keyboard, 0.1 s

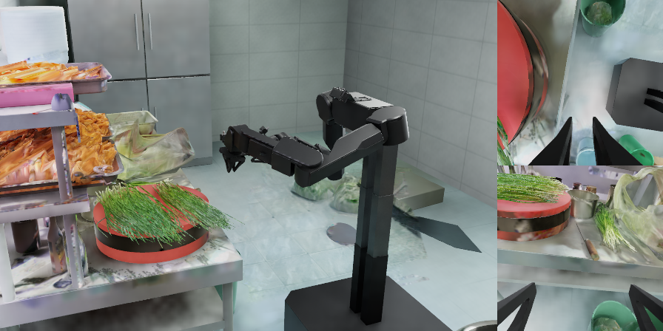R 5 726 2128, -91 30 -28, -33 -15 93, 99. L -66 687 1843, -17 94 29, 86 0 51, 21. Base. Camera 909, 0 34 94, 100 0 0

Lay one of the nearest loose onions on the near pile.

L> x1 B 5 -1 0.0
